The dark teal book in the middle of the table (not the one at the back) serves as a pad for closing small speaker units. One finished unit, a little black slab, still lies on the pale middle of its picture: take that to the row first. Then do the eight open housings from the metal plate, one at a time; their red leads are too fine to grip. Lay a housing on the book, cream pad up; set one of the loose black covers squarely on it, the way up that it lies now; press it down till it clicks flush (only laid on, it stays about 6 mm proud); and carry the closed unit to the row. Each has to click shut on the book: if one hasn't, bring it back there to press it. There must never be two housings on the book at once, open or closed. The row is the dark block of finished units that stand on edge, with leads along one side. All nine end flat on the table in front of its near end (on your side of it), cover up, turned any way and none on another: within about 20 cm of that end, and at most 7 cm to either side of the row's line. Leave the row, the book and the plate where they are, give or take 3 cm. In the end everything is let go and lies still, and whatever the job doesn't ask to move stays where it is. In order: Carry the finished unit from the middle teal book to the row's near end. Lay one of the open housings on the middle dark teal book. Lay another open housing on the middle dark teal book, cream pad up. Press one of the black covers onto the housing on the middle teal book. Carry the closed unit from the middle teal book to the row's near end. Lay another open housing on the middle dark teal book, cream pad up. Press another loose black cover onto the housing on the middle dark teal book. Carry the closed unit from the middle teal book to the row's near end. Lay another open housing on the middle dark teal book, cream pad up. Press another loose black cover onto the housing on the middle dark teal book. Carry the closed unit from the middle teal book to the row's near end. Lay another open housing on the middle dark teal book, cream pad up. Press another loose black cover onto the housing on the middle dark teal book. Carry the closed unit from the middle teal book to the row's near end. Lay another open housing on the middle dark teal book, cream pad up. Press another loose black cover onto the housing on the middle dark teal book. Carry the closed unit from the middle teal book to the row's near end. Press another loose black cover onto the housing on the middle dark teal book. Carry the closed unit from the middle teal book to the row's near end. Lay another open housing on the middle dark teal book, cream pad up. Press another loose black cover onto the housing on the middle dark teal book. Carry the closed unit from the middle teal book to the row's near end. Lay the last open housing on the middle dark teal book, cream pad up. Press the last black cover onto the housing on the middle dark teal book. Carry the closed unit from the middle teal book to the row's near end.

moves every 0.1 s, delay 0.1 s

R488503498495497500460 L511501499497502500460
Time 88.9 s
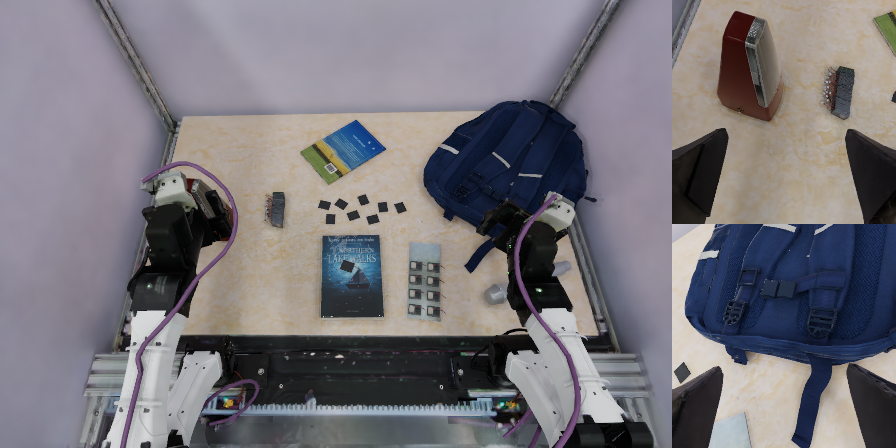C561 R593703362527528592587534465090 L428682365486543589597487521089

R475505495491494500460 L521502498494505499460
R455514492484490499460 L537508496489508499466
R442516491480488499487 L545509495487509498494
R436522492477488498491 L554512495484510498500
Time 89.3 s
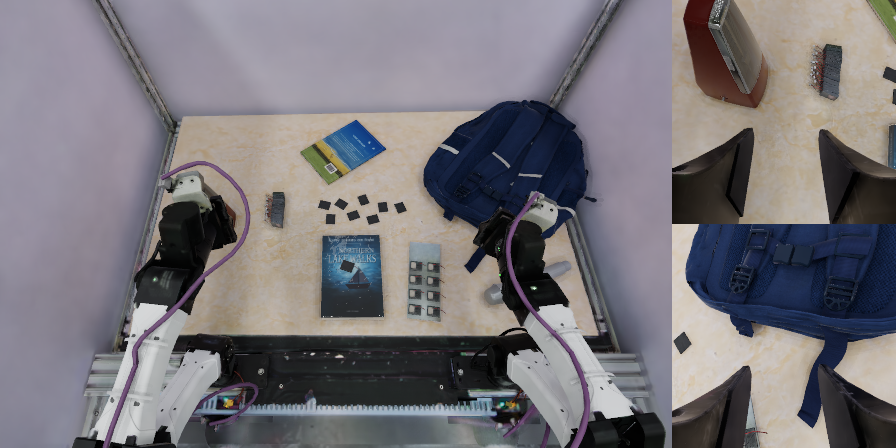C561 R583708360517539590590530470045 L437687363495551586599489512047

R436529491475489497500 L559518494482510499500
R439535492475491496500 L564526495479510500500
R441535494478492496500 L569532495478510501500
R447530497482493497500 L570535497478510501500
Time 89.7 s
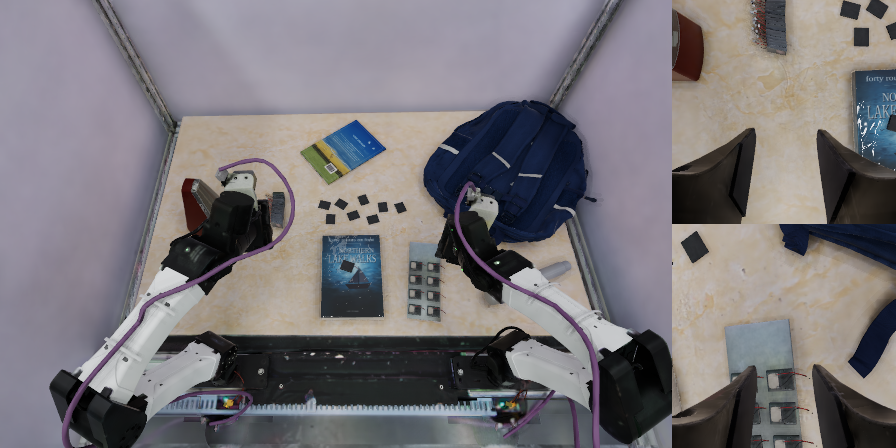C561 R562721357503565576596519480040 L459697360509569572600492495046

R451524501486494498500 L570535498480510501500
R463515504491497499500 L568534501482510501500
R472509505495498500500 L569534501482511501500
R483500504 L567532502484511501500
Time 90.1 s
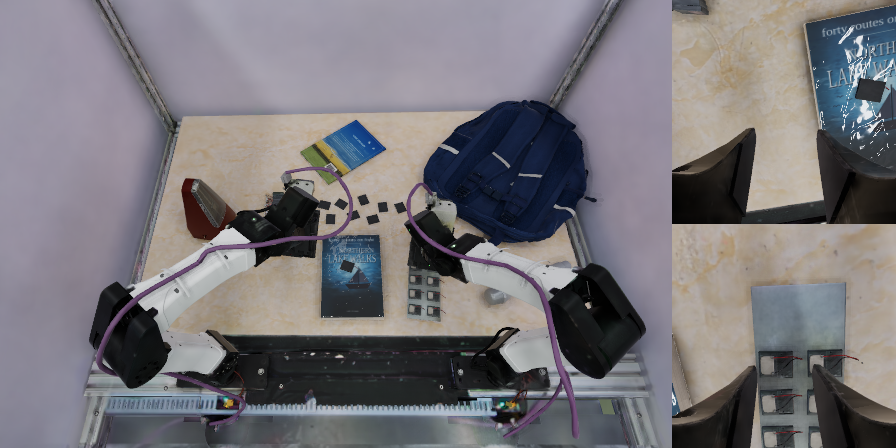C561 R549732355501578563598511485040 L480714357511586550598498482046

R489494505 L564530502485510501500
R490490506502500502500 L555524501488509500500
R491490506502500502500 L548520501489507500500
R491490506502500502500 L534512500492505500500
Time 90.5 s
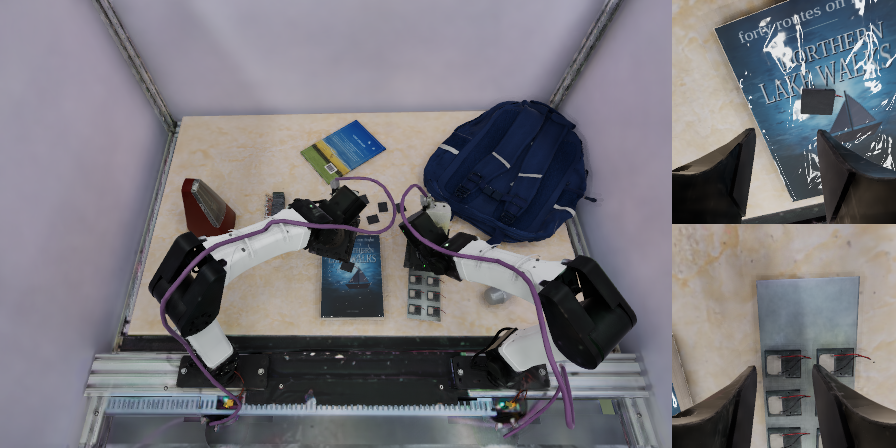C561 R548734355501579561598510485040 L498727356512593534595499470046

R492491506502500502500 L524506500494503500500
R493492505 L513500499497501500500
R496496502 L507495499
L504494499
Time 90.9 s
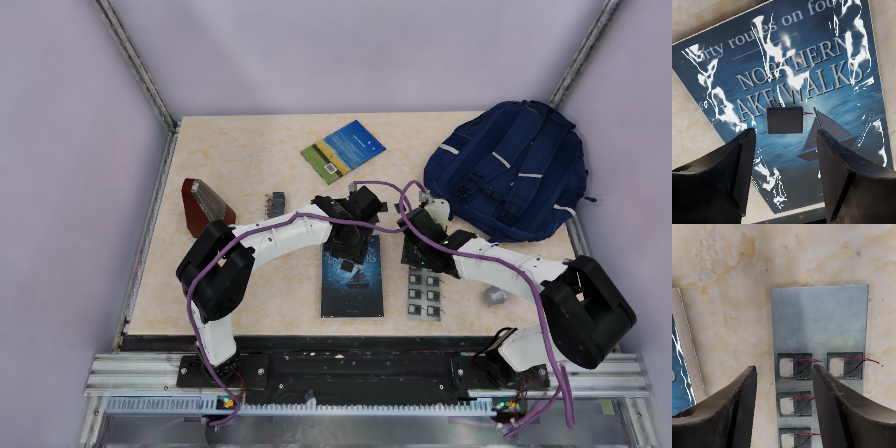C561 R545731357500578563598513485040 L505731355512595528594498467046

L504493500
L503494500
L503494500
L503494500
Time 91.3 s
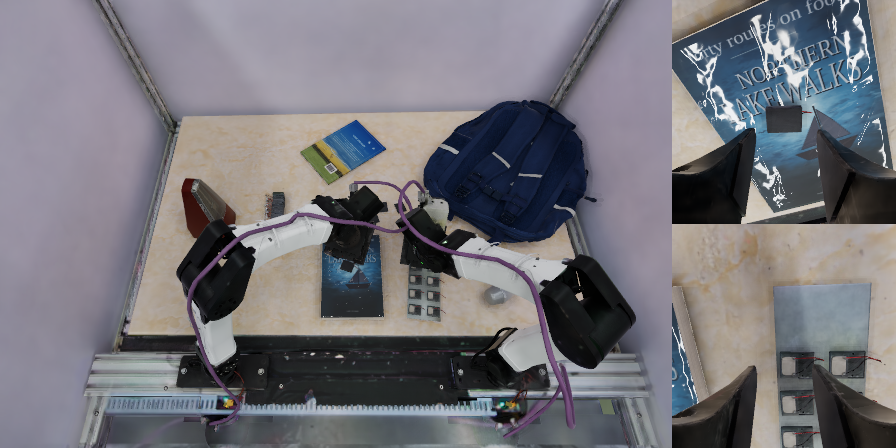C561 R545731356500578563598512485040 L505731355512595528594498466046

L502496500
hold
hold
hold
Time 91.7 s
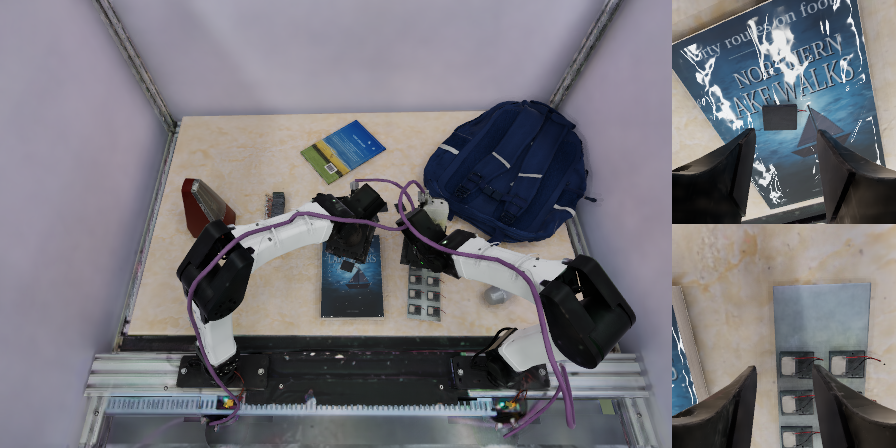C561 R545731356500578563598512485040 L506729355512595528594498467046

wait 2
R500501500 L500506500499500500500
R499503500 L499510499499500501500
R499510498499499498500 L498514499498501502500
R499517496497498496500 L498516498498501503500
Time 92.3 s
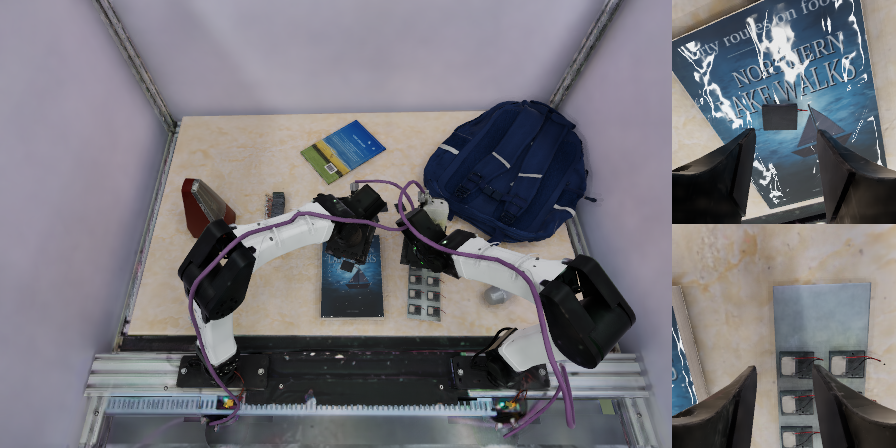C561 R545732356500578562598512485040 L506730355511596527594498467046

R500519495496498496500 L497517498497501503500
R501518496497499496500 L497517498497501503500
R501511498 L497515498498501502500
R500506500 L497513499499501502500
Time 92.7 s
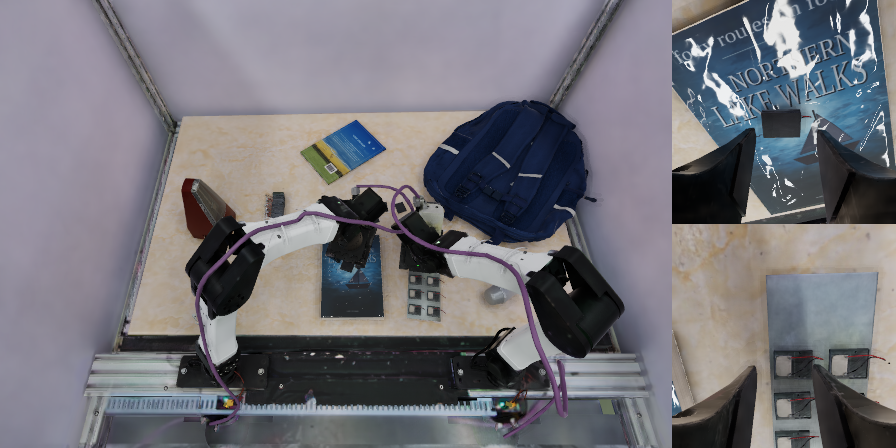C561 R545737354502581558599507486040 L505735354508597524594500467046

R500503500 L497512499499501502500
R500502501 L496514499498501503500
R500502500 L496516498498501503500
R500502500 L496516498498501503500
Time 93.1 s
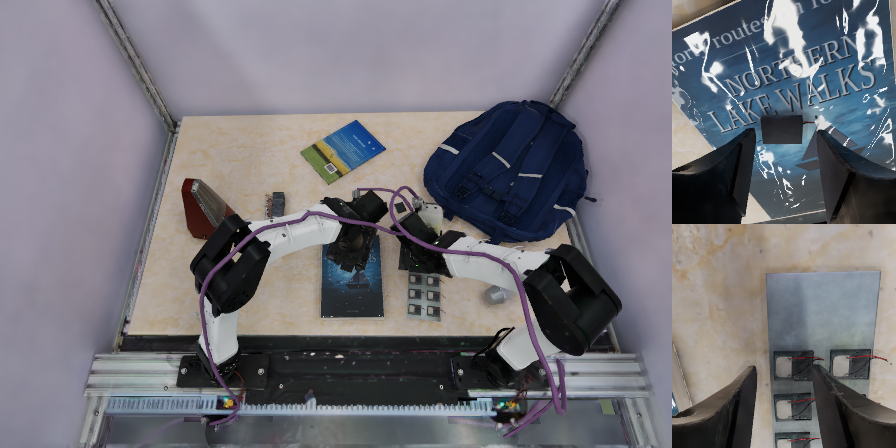C561 R545737354503581558599507486040 L505738353506597522594501467046

R501502500 L496512499499501502472
R502503499 L496512499499501502472
R503504498 L495510499499501502479
R503504497 L494508499500501503490
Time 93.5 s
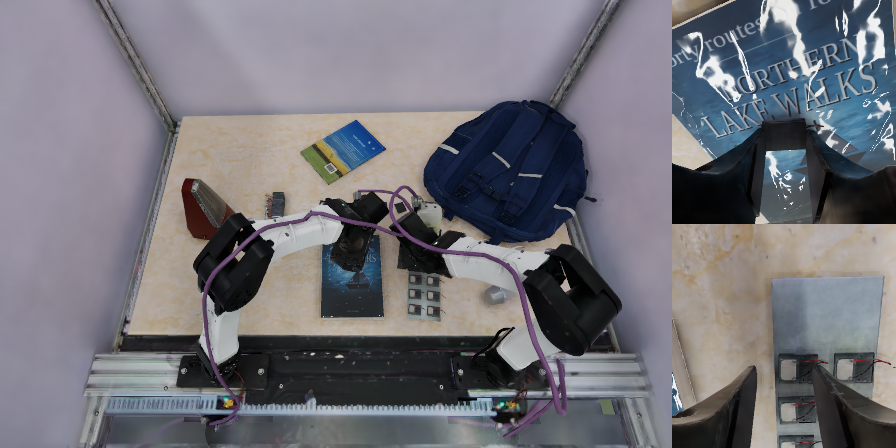C561 R544737355502580560599508486040 L505739353506598521594501467029

R503504496 L495502500501500501490
R502503497 L497497501502500500490
R502501498 L498490503503500498490
R501501499 L499483504505500496490
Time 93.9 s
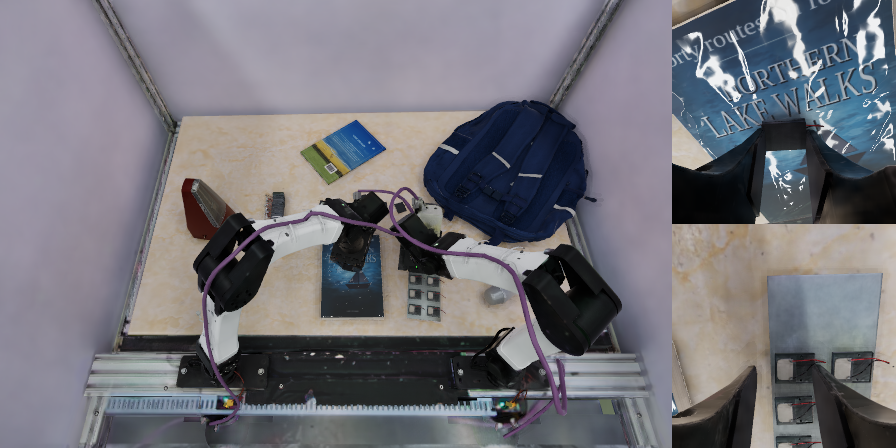C561 R545737355503581559599507486040 L505739353506598521594501467029

L499479504506500496490
L500476505506500495490
L499479504506500496490
L498485503504500497490
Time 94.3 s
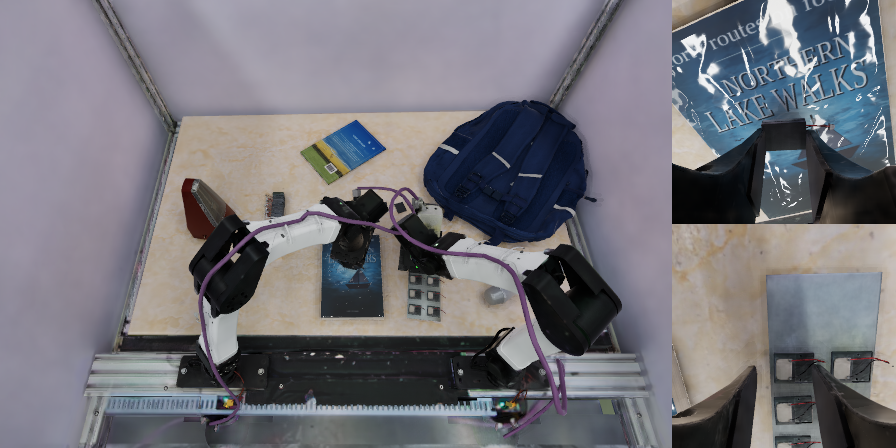C561 R545738355503581559599507486040 L506736354509597523594499467029

L497490502503500498490
L497491502503500499490
L497492502503500499490
L497492502503500499490
L497492502503500499490
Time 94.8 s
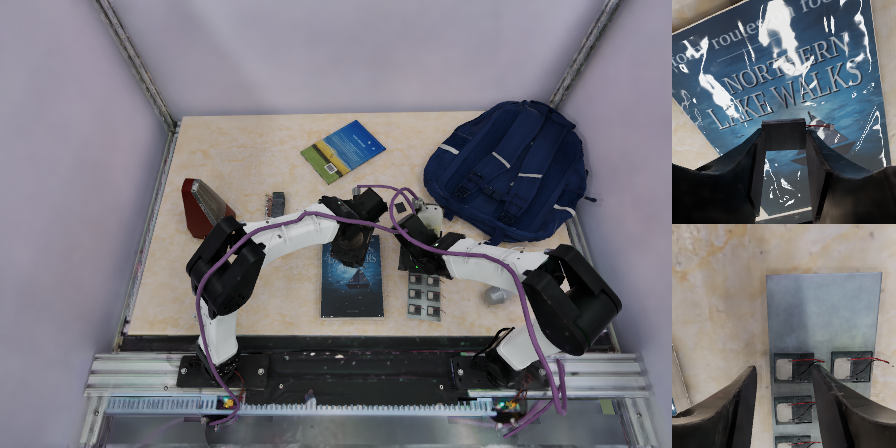C561 R545738355503581559599507486040 L506734354510597524594498467029

L497495502
L496500501
L496504500
L498505500
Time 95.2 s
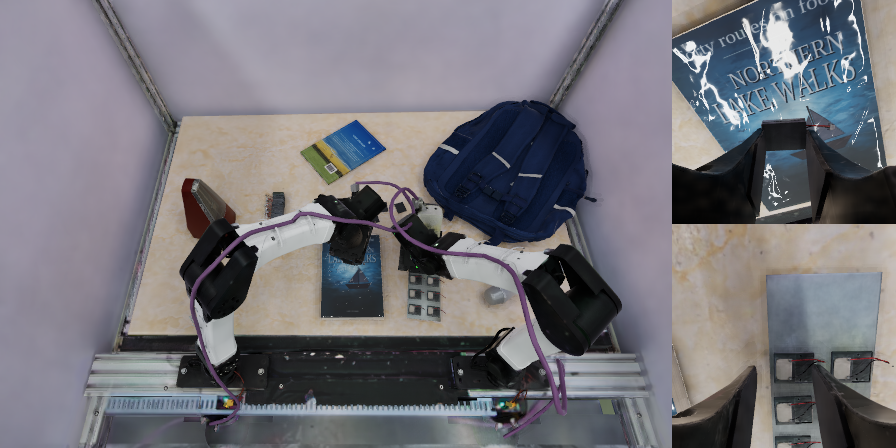C561 R545738355503581559599507486040 L506732354512596526594498467029

L500502501
L501501502
L501501501
hold
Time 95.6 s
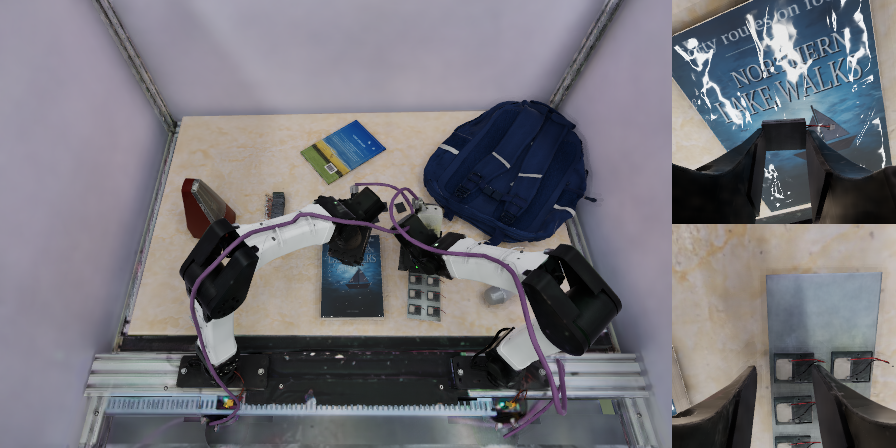C561 R545738355503581559599507486040 L505732354511596526594498467029

hold
hold
R502503499498501499500 L490497505501500499490
R503506499497502499500 L480494509502500498490
R504509498496502498500 L462494514503501498490
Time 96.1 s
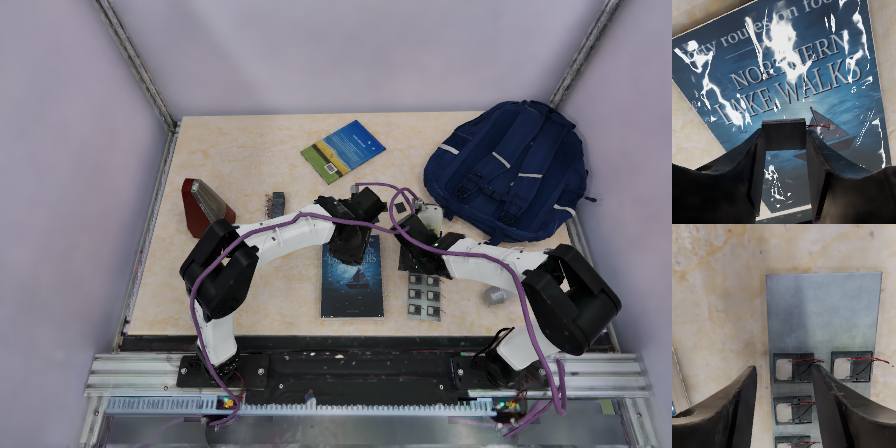C561 R545738354503581559599506486040 L505733355511596526594499466029

R504509498496502498500 L450492520504500497490
R503508498497502498500 L440493524504501497490
R504511497496502497500 L436496525504503498490
R504511497496502497479 L432501526503505499490
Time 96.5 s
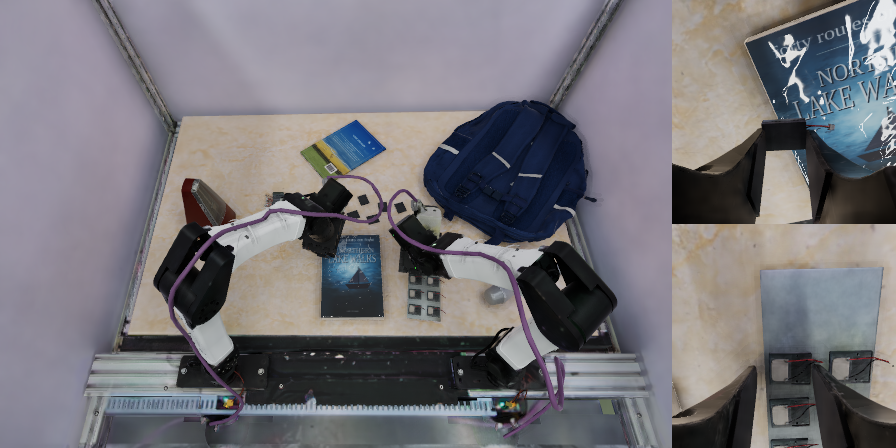C561 R546739354504582557599505486040 L487732361509595530595500470029

R504512497496502497479 L430503525503506500490
R502510497496501499484 L433508523501507500490
R504509497496502499491 L435512521500507501490
R502504498498502501491 L445516517497508501490
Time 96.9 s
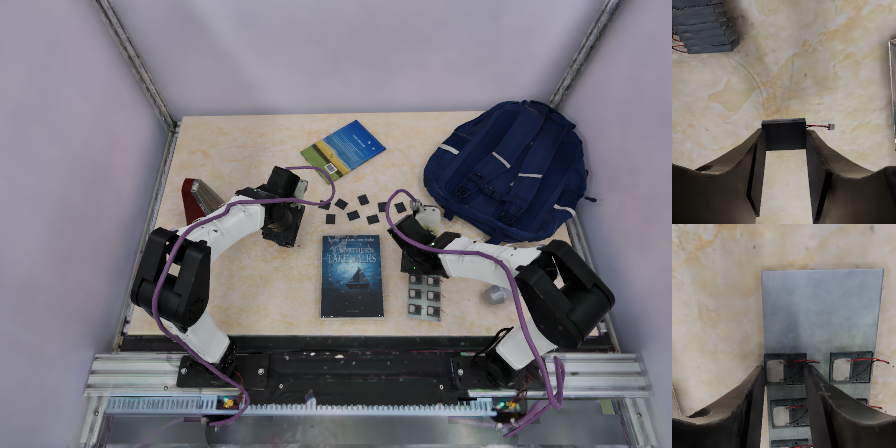C561 R546739354505582557599503486028 L462734370506595531596503472029

R501499500499501502491 L452520513495508500490
R487489500502495504490 L469522507494508499490
R474478501505489506490 L482521503494507498490
R454471499506479507490 L496516501495506498490
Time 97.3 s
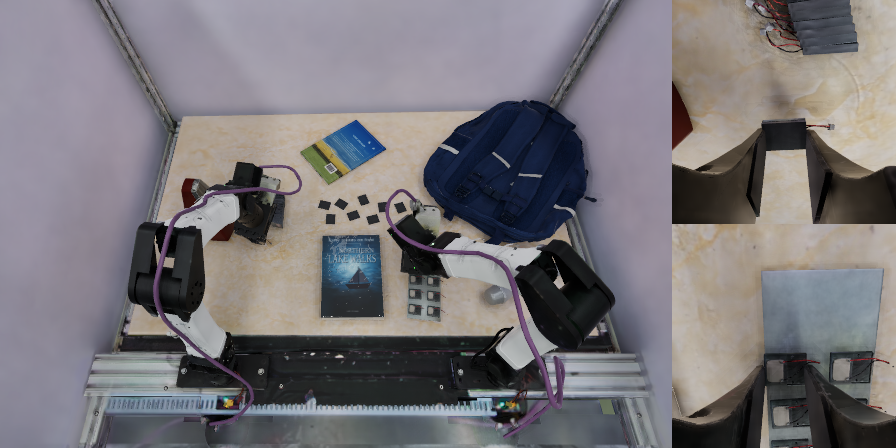C561 R546739354505582557599503487028 L445739374503596527595505470029

R436464498507470508490 L503514500495505497490
R421465498506462507490 L506514498495504497490
R413468499505458506490 L506514498495503497490
R412477496504455504490 L506509499496502497514
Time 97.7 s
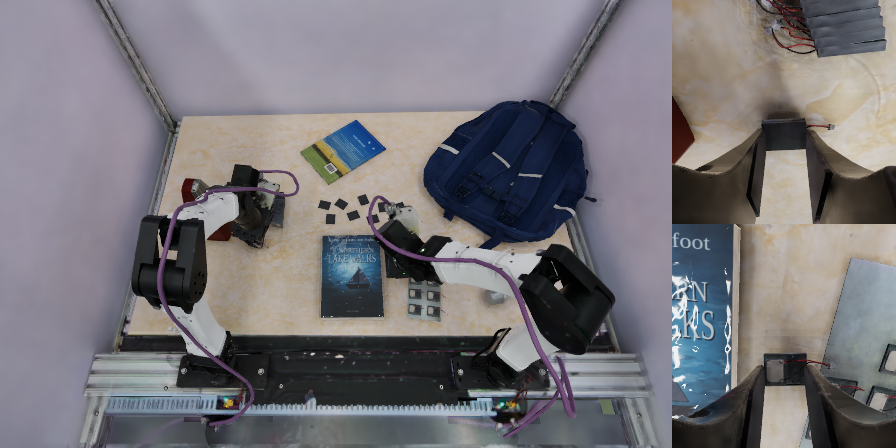C561 R531734352487580558599506513028 L444743373503597523594505466029

R414486493502454501490 L506507500497501497511
R423491492501457501490 L506504501498501496509
R428492493501461501490 L507502500498500496500
R445494495501470502490 L507498502500500496500
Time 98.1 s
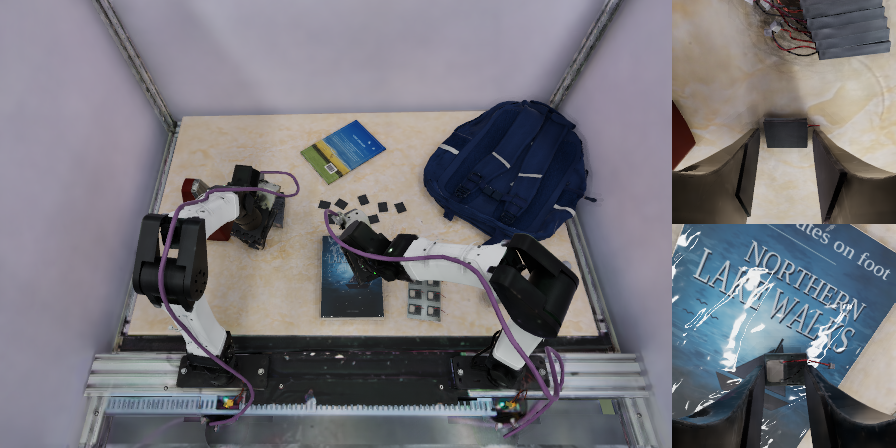C561 R509734350468582548586504551028 L443744373503597523594505465039

R458495497500477502490 L507493504502500495500
R473498499500485502490 L519483511505498494500
R481501500499491501490 L531472518509496494500
R487504499499494501490 L549465527510492492500
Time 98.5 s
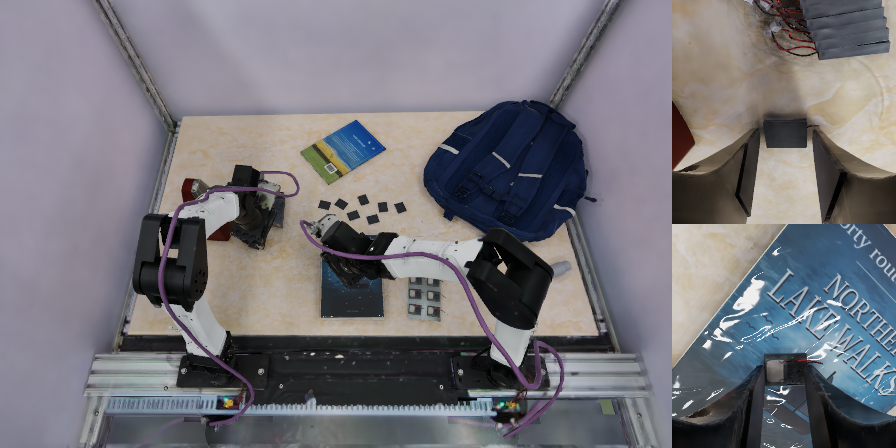C561 R500735350461583540575503567028 L444743373503597523594505466039

R489507498498495500490 L564459534511489492500
R491508497498496500514 L572465535508485492500
R491509497497496500512 L574478530502482493500
R491506496498496501510 L572502523494480495500
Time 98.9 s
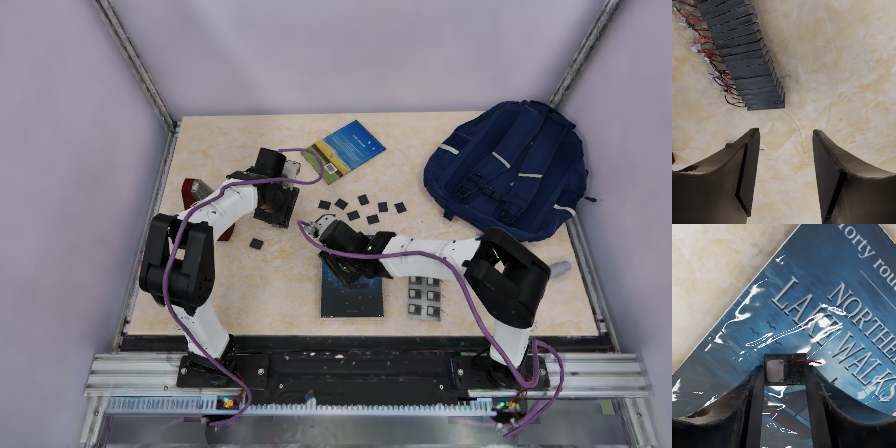C561 R499735351461583540574502568034 L464731384509593536596502471039

R491504496498496502500 L568517517489479497500
R491500496498496503500 L559524512488480500500
R490495497499496504500 L551524509489481501500
R499483498501502507500 L534519504491484502500
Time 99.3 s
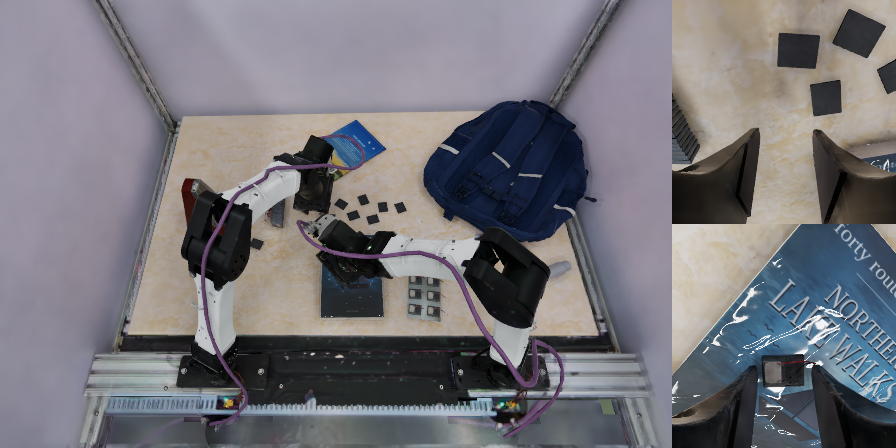C561 R499735351461583541574501568039 L486735392507594532599499484039

R508470500503508511500 L521515500492487502500
R526470499503518512500 L507509496494491502500
R539469503504526513500 L502504496495493501500
R551477508504535513500 L501502497497495501500
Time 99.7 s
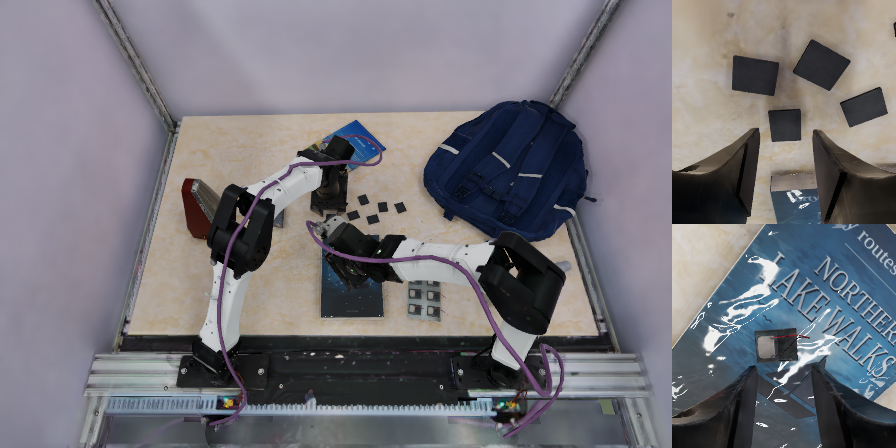C561 R505732348461581543577504563039 L493740393502596527600499493039

R560486511503540512500 L502501498498497501500
R565495511502543510500 L502501499498498501500
R565499510502543509500 L502502499
R560507507500540505500 L502502499
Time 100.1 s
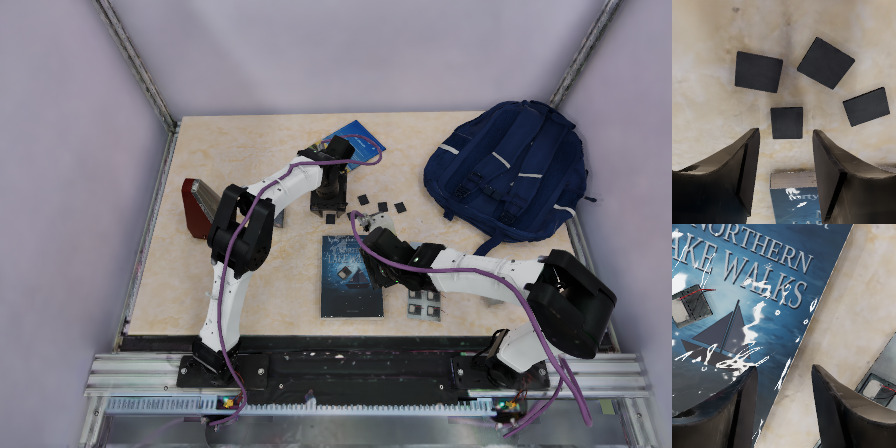C561 R524731347474579556594508533039 L493740393501596527600500495039

R558516504498536501500 L501502497
R544517501496528499500 L501501497
R533515499496520498500
R517506501499512500500
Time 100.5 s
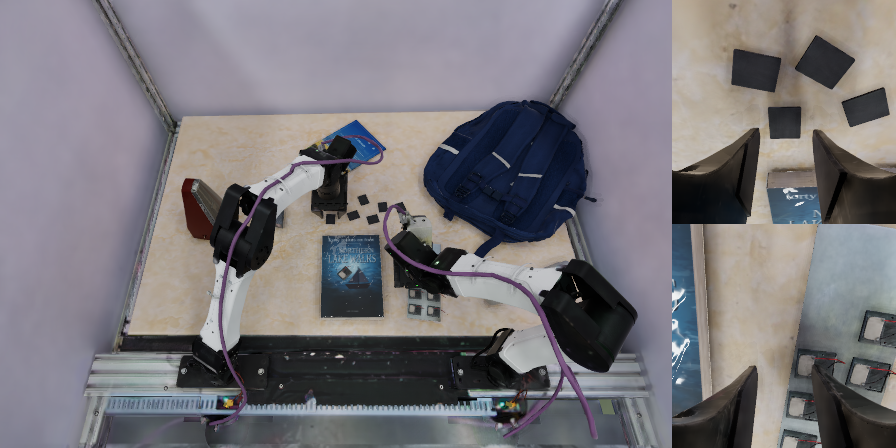C561 R540736345493581559600508502039 L493740392500597525600501496039

R509502502500508500500
R506500502500505500500
R504499503501504500500
R504499503500504500500
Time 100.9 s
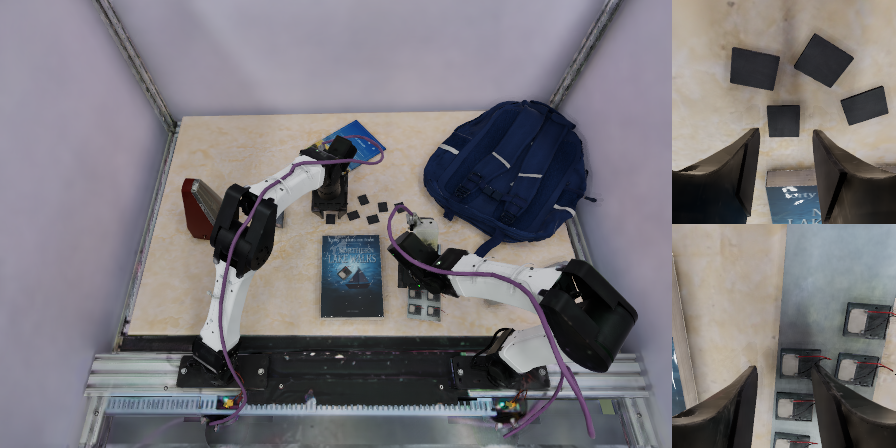C561 R543737345496581558600507496039 L493740392500597525600501496039

R504499503500503500500
R504499502
R502499502
R500499501
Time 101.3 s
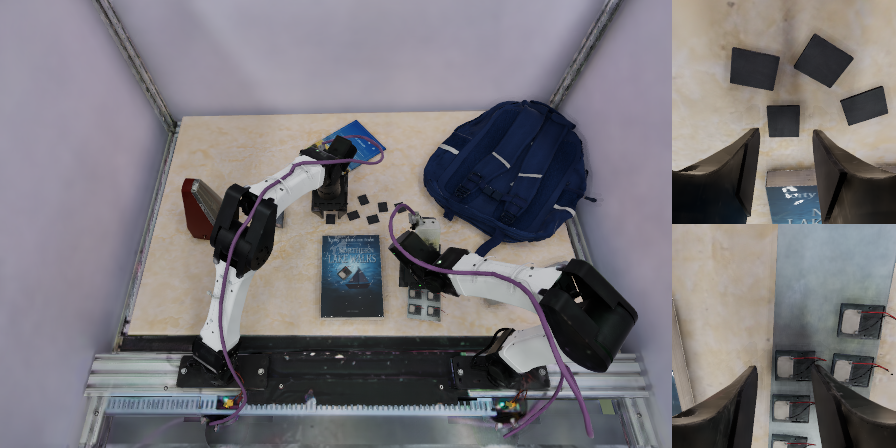C561 R544738345498581558600507494039 L493740392500597525600501496039

R499498501
R499498501
R499498501
R498498501
R498498502
R498498502
R498498502
R498498502
R500502501500501500500 L500503502
R502505500499501499500 L500505504499500500500
R503508499498501497500 L500507503
R504511498497501497500 L500508502498500501500
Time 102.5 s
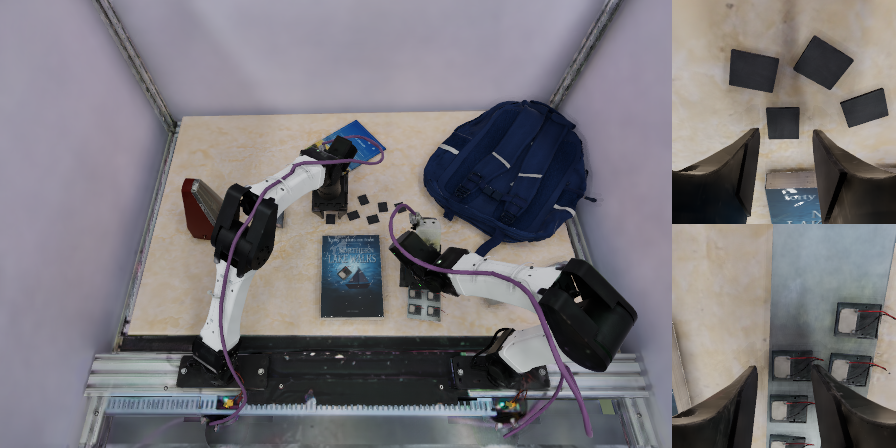C561 R544738345499582558600506493039 L494741393500597525600501496039

R503511498497501497500 L499509498
R503510498497501497500 L498510497497500501500
R503510498497501497479 L497512495497500502500
R503510497498501497479 L497515495496500502500
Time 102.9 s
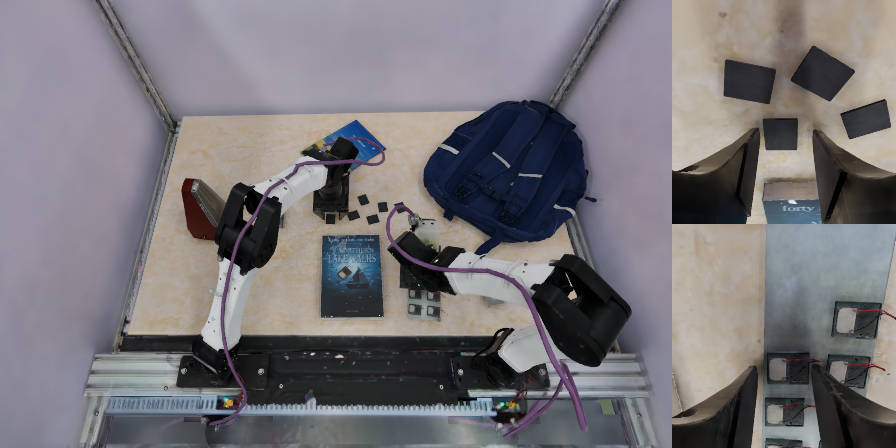C561 R545740345501583556600503493037 L494743393500597523600501496039

R501508497498501499484 L497514494496500502472
R504507496498500498491 L496515495496500502472
R502502498500500500491 L496513494497500502480
R500498500501500501491 L494511494497500502491
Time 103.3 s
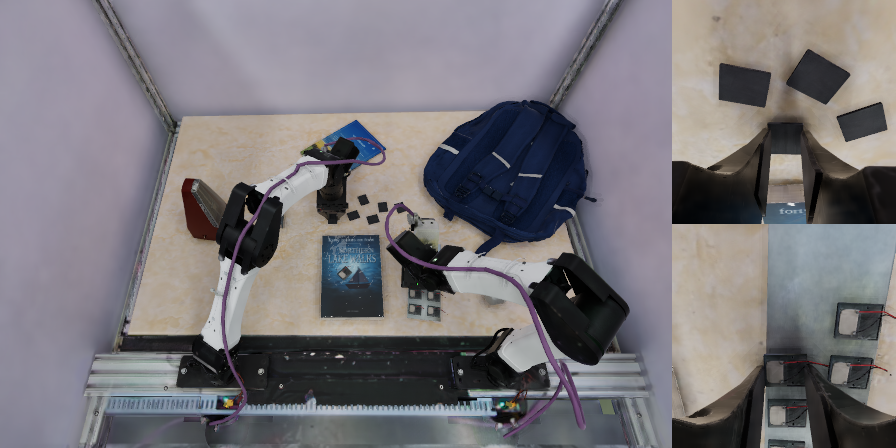C561 R544740345501583556600504492028 L495743393500597523600501496021

R499491501504500504490 L495504495498500502491
R497484503506501506490 L496497497500500501491
R496481504507501507490 L498480498504501498490
R497483503506500506490 L500462500507502496490
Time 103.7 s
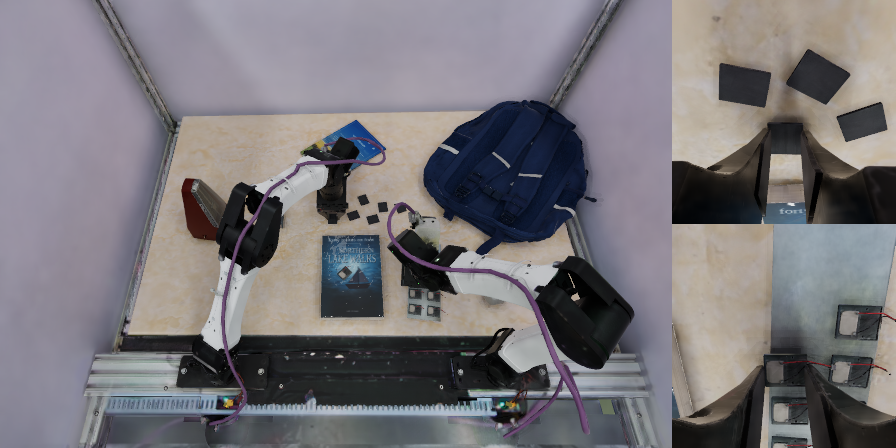C561 R544737346499581558599507492028 L495743393500597523600501496021

R499492501503500503490 L505453485509509495490
R500497499 L510446472511516494490
L514455449510526496490
L522467436508534497490
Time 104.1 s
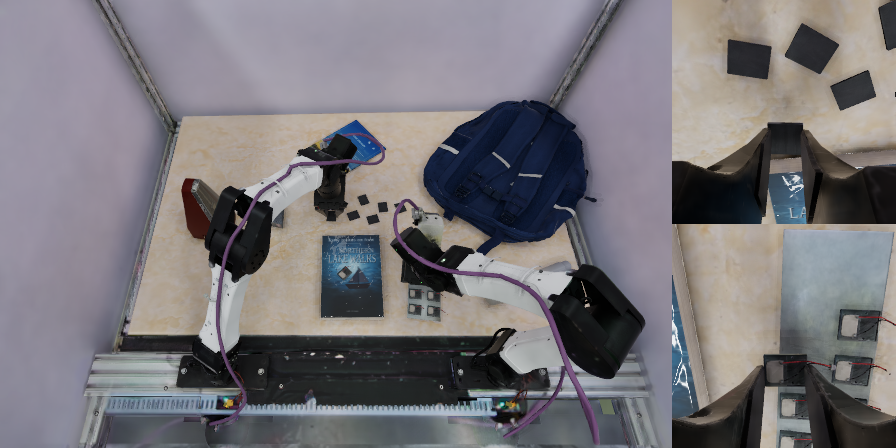C561 R543734347496579561599511492028 L495734389504596529599499489021

L525485427505540499490
L524496424502542500490
L519506428500539501490
L516510433498536501490
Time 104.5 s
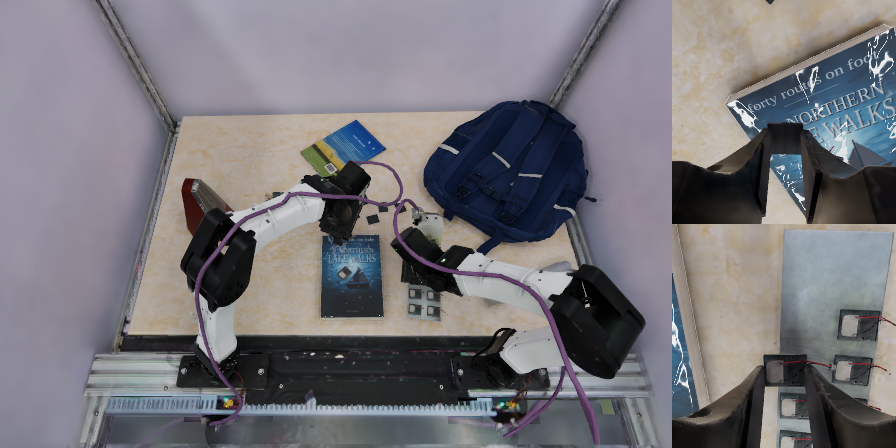C561 R543733347496579561599511492028 L501730366513595529589501454021

R502502498 L511510452498527501490
R502503498 L507509467497519500490
R502503499 L503503483498511499490
L500500490499506498490
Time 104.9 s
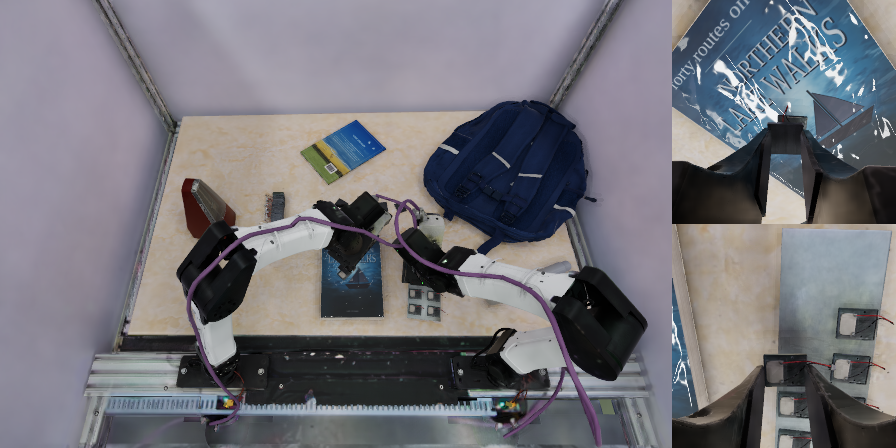C561 R543734346496579562599511492028 L504734350517596522574503432021

L499500492499504498490
L498500493499502498490
L498500492499502498490
L498500492498502498490
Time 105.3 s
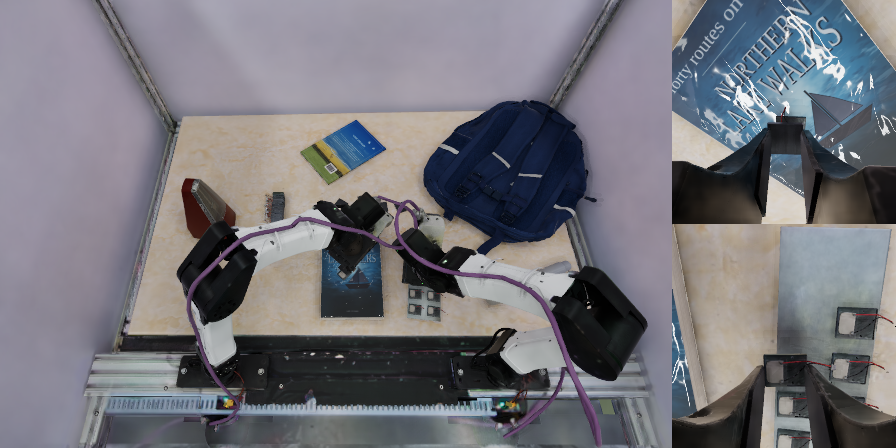C561 R543734346496579561599511492028 L504734350517596522572503431021

L498499493499502498490
L501495496
L502495499
L502497500
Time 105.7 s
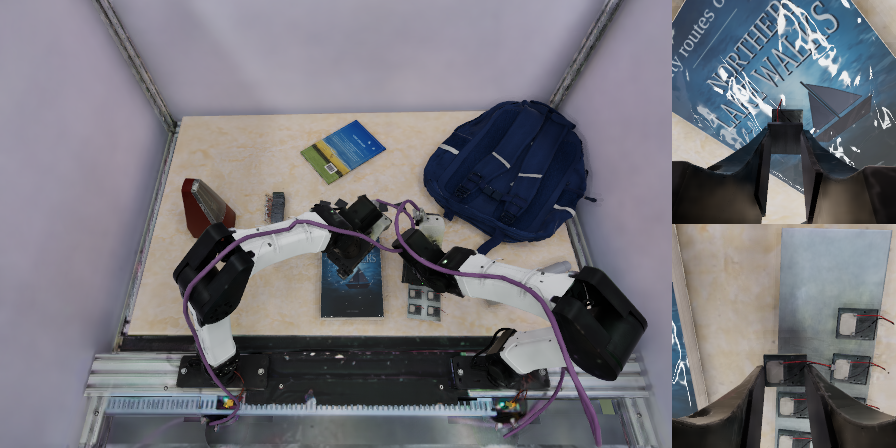C561 R543734346496579562599511492028 L503734348519596521571502430021

hold
L500502499
L499502499
L499502499
L499502500
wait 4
L500504500499499501490
L500506500
L499509500498499502490
L499512499497500503490
L498514499497500504490
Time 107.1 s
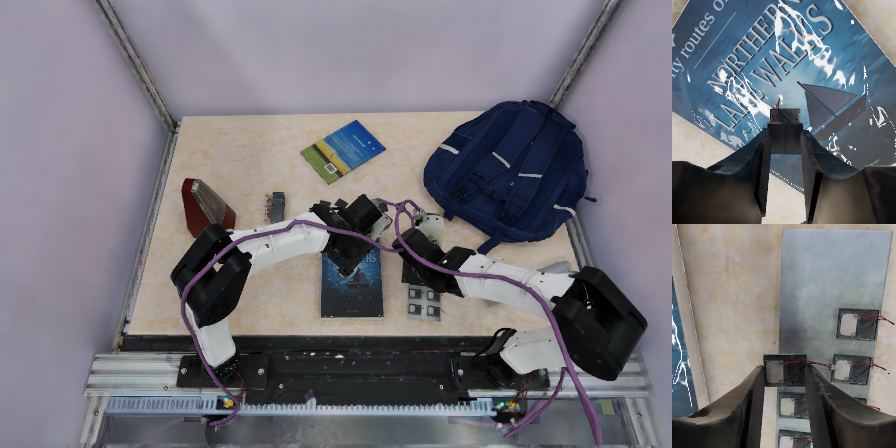C561 R543734347496579562599511492028 L504733348520596521571501429021

L498516499496500504490
L498514499497499503490
L498512499497499503490
L498513499497499503490
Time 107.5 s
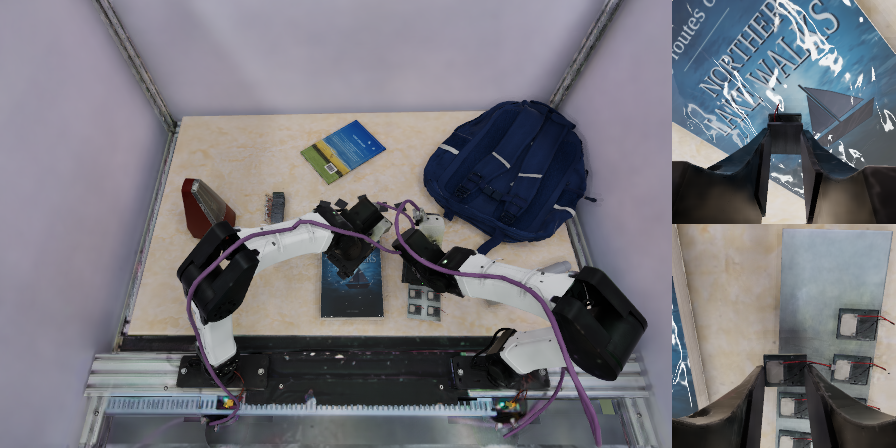C561 R543734347496579562599511492028 L503737348517597519571501429021

L497515498497500504490
L497517498496500504490
L496518497496500505490
L496518497496499505490
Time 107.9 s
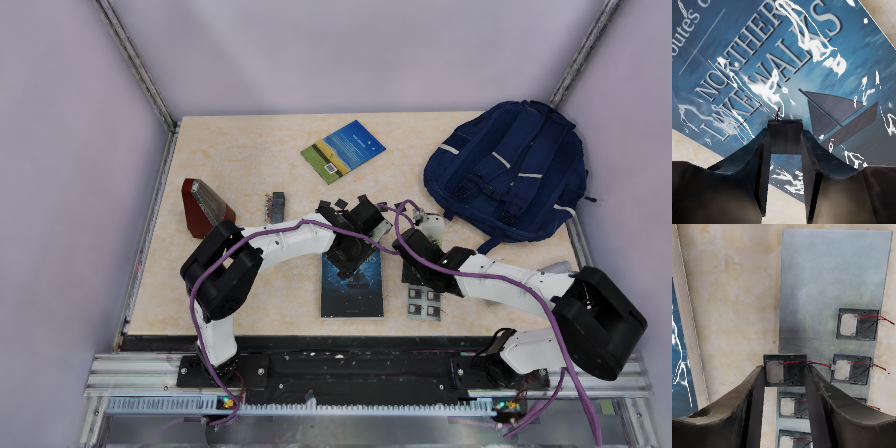C561 R543734347496579562599511492028 L503738348516597518571502429021

L495519496495499505490
L496515497496499504514
L497511498497500503500
L499504500499500501489
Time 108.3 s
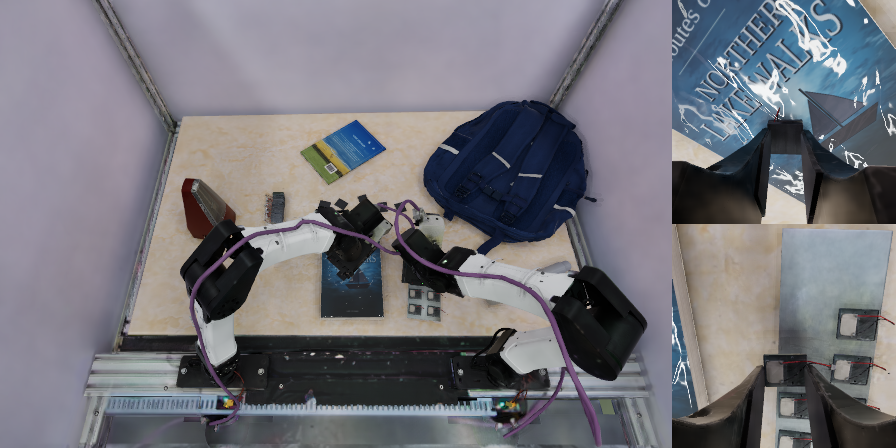C561 R543734347496579562599511492028 L503739348515597518571502429027

L501495501500499499479
L502485502502499497483
L504476504504499494491
L504477504504499494491
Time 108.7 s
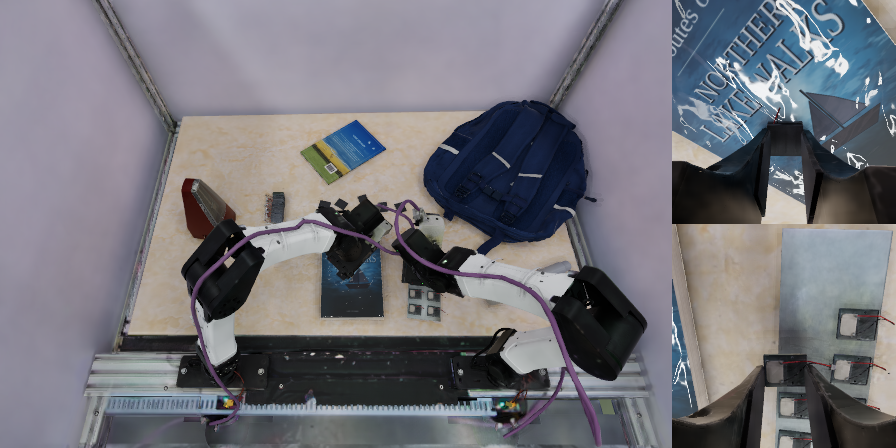C561 R543734347496579562599511492028 L503738348516597518570502429022

L503480503504499495491
L502489502502499497490
L500495501
L500497501
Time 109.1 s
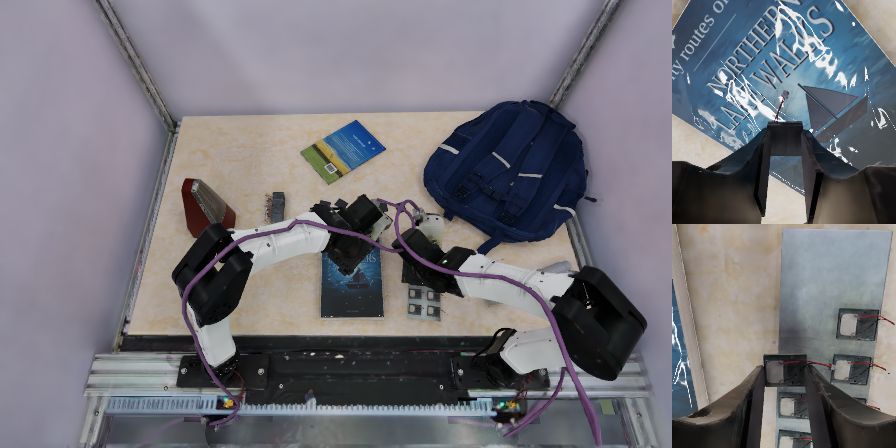C561 R543734347496579562599511492028 L504734349520596521571501429022

L500497500
L500497500
L500497500
L500497500
L500498500
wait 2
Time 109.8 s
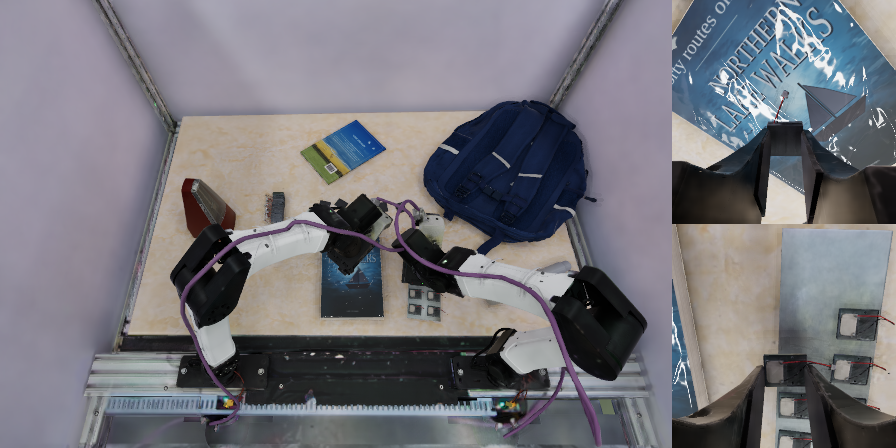C561 R543734347496579562599511492028 L504733349520595522571501429022

hold
hold
R488491501501501503490 L489498507500496500490
R476483503503502505490 L478496513501492499490
R458482503502503505490 L460497523502485498490
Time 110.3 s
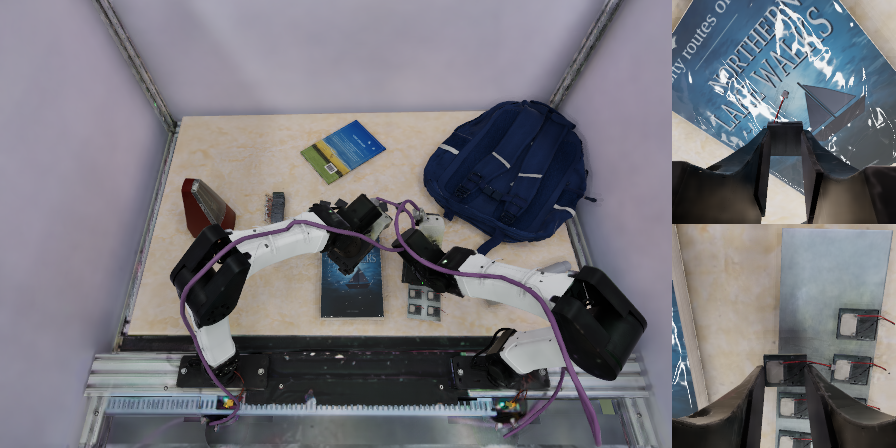C561 R543734346496579562599511492028 L504733349520595522572501430022

R442480504501504504490 L446498532502479498490
R432484504499505502490 L437500539502475498490
R431488502498507500490 L434503543502473499490
R434491501498508498490 L432508541501473500490
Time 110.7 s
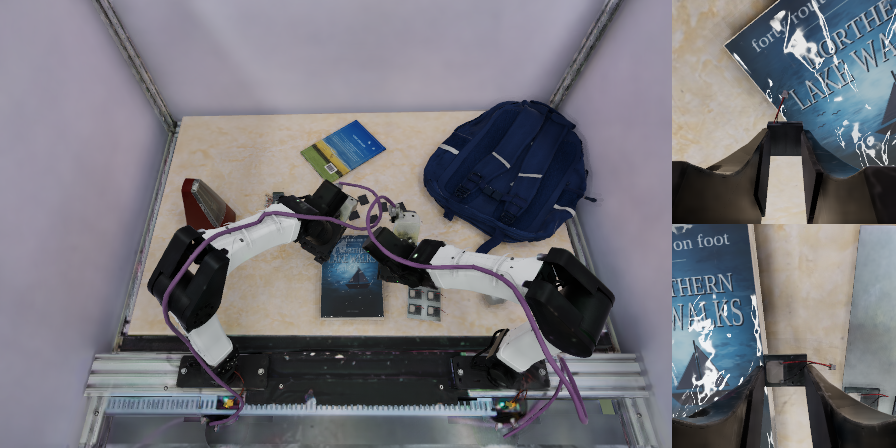C561 R526731348495579561599514491028 L487732359516595526585500448022

R437491500498509498490 L432513539500474501490
R446495499498509496490 L438518533498477501490
R454498498498508495490 L444522529496480502490
R470501496498506494490 L461525519495486502490
